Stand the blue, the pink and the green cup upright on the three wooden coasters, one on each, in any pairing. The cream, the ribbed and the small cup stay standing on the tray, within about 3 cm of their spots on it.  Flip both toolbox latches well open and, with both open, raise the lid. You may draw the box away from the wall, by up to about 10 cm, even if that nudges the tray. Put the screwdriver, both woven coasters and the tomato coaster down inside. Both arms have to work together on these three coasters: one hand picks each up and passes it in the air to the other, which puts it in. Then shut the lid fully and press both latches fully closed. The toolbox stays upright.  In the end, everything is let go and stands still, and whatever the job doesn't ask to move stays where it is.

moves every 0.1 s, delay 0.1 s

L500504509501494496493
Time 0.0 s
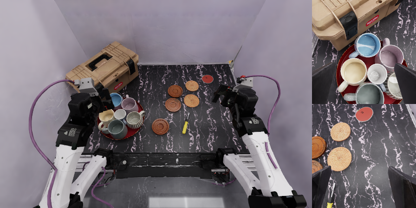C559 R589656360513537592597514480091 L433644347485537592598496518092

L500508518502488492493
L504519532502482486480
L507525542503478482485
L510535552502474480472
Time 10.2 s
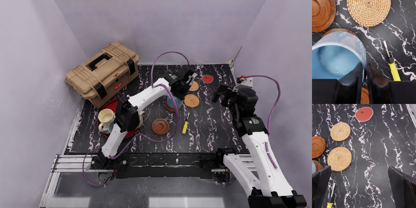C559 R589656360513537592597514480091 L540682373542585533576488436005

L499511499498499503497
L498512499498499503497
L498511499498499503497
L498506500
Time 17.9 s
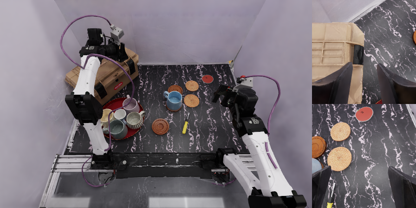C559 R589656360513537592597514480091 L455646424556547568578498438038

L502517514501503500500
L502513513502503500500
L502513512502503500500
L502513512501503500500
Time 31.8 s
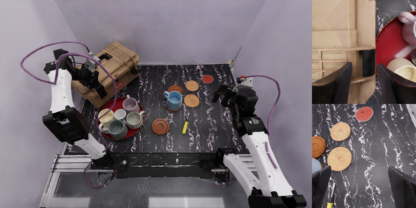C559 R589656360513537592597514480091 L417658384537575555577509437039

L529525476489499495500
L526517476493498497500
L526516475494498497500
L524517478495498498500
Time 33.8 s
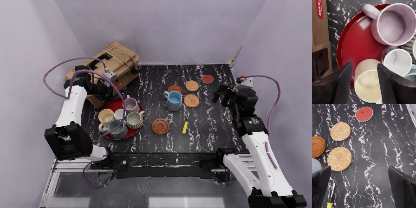C559 R589656360513537592597514480091 L435672368541579546577498436039

L497452493495501499500
L493446498497502499500
L490452499496503499500
L479468501495504499500
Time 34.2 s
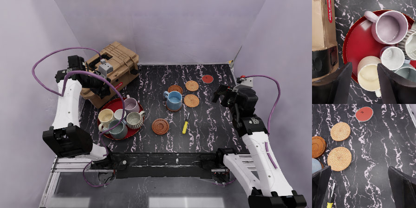C559 R589656360513537592597514480091 L434655370540578549577501436039

L469479505495504498500
L460491508495503498500
L457496510496503497500
L464500511498503497500
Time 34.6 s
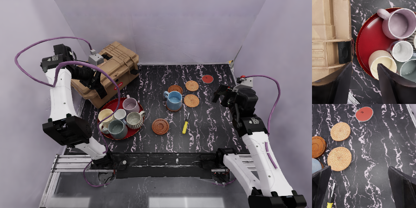C559 R589656360513537592597514480091 L421648375537579548578502437039

L471500511499502497500
L487505508499503496500
L498508508500503496500
L503508504500503496500
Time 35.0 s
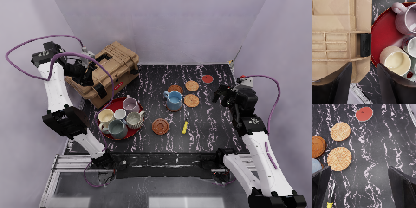C559 R589656360513537592597514480091 L413649379536580548578502438039

L503506503500503496500
L502504502500503496500
L502501502501502496500
L503501502500503496500
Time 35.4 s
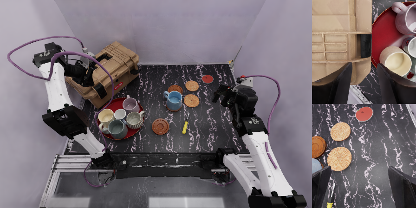C559 R589656360513537592597514480091 L413650379537580548578501438039

L503502502500503496500
L503502502500502497500
L501501501
hold
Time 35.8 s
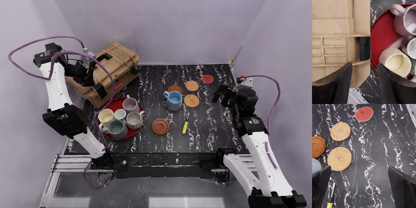C559 R589656360513537592597514480091 L414651380540579547577500436039

hold
hold
L499499499
hold
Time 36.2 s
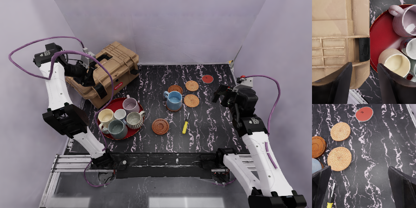C559 R589656360513537592597514480091 L414651379540578547577499436039

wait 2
L502504506501499500500
L505508512503499501500
L509513514
L513519514
L512516511502500501500
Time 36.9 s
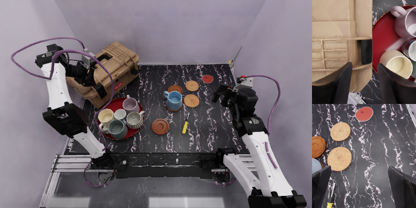C559 R589656360513537592597514480091 L415656382541578546577497436039

L509511509503500502500
L503507506504500503500
L502508503503499503500
L502509502503499503500
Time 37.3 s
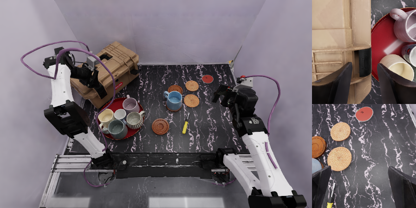C559 R589656360513537592597514480091 L417660383542578546577496436039

L502509503504499503500
L502510502503500503500
L502511501502500503500
L501507501502500503500
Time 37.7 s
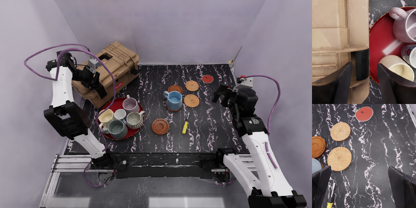C559 R589656360513537592597514480091 L418663382543578545577495436038

L500505502502500504500
L503503500503499504500
L506502498503499504500
L510502494503499504500
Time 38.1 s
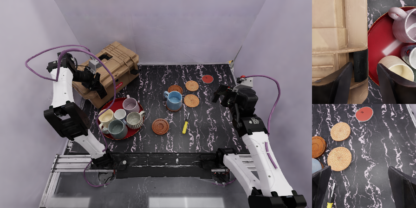C559 R589656360513537592597514480091 L418664382543578546577496436038

L514500491502499503500
L519501487501498503500
L523501483
L524503482
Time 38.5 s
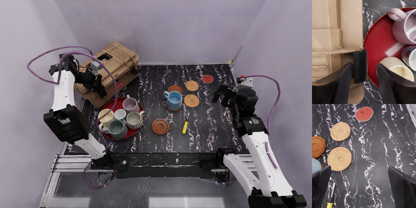C559 R589656360513537592597514480091 L421664380541577548577499436038

L524505482
L522508484
L521510484
L519514485501499501500
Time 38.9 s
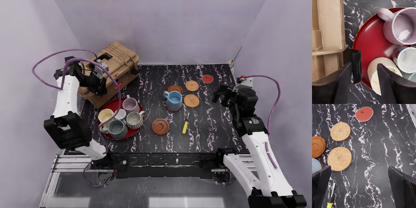C559 R589656360513537592597514480091 L428666375541578548577499436038

L518516486
L516518486500499501500
L516519485499499501500
L511514489
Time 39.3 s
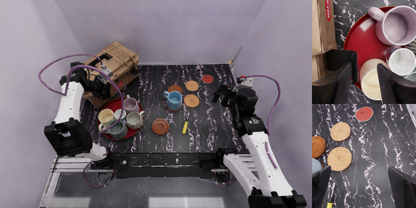C559 R589656360513537592597514480091 L432670371542577548576498435038

L507510492
L504505495
L504504496
L503504496
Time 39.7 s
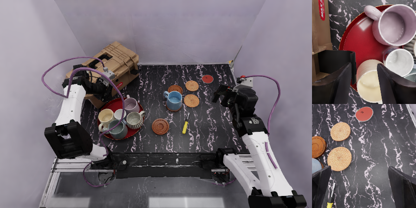C559 R589656360513537592597514480091 L433672370542577547576498436038

L503504495
L503503496
L502502496
L502501497
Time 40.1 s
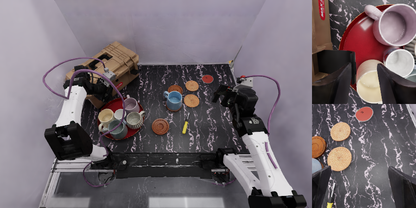C559 R589656360513537592597514480091 L434672370540578548577500436038

L502501497
L502501497
L502501497
L501501497
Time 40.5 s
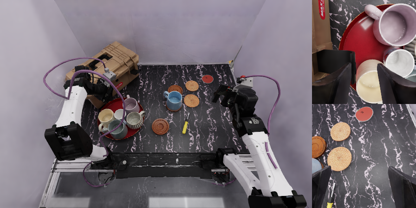C559 R589656360513537592597514480091 L434673370540578548577500436039

L501500497
L501500497
L501500498
L501500497
L501500498
L501500498
L501500498
L501500498
hold
L501492494497501499500
L501484489494501499500
L500464489494501498500
L499447492494501498500
L497437505498501496504
L494438521503501495500
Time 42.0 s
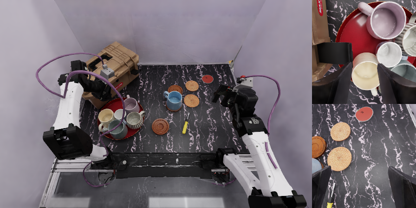C559 R589656360513537592597514480091 L435658366541579544576496435039

L489448545508501492515
L485454564513500490512
L480464581518500488523
L478473591522500488515
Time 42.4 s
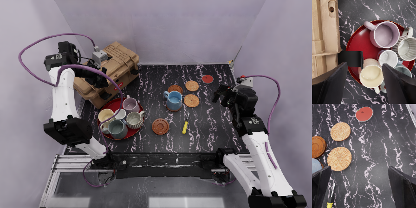C559 R589656360513537592597514480091 L433642379548572550576495435057

L478483588522500489521
L477487587524499491511
L478493580524499493516
L478496575523499494509
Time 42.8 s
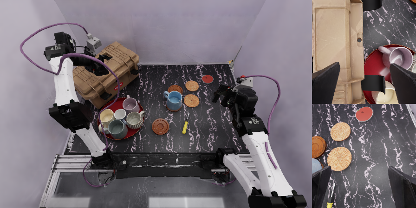C559 R589656360513537592597514480091 L429642399556559558576492435080

L478501564521499496511
L479507556518499498505
L481515540513499500500
L484522528509499500500
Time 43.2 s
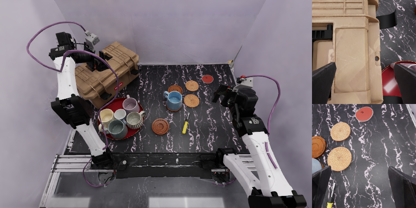C559 R589656360513537592597514480091 L427645410559550564576494435091

L485518522507499501500
L485508519508498502500
L485493520511498503500
L485492519511499503500
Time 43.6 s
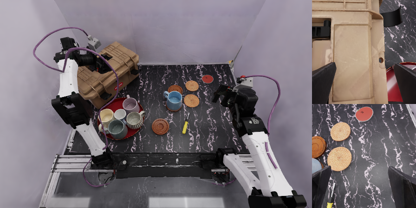C559 R589656360513537592597514480091 L427651411560551562576491435091

L486493517510499503500
L486493516509499503500
L487494515509499504500
L491495513507499503500
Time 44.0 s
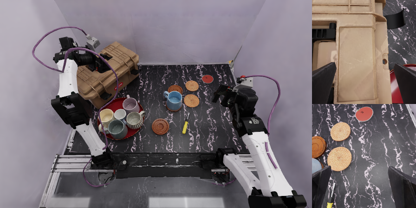C559 R589656360513537592597514480091 L425650413559549565576493436091

L495497511506500503500
L498499508503500502500
L499501505
L499503503
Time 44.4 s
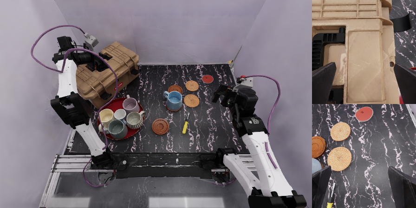C559 R589656360513537592597514480091 L424649415558546567577498436091

hold
hold
L501496499
L501497498
